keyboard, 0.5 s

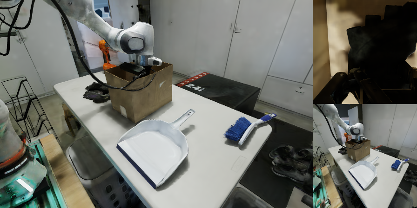R -85 406 717, -10 99 -12, -72 1 69, 55. Camera 460, -2 54 84, 100 3 0

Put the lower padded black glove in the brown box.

> r1 z34
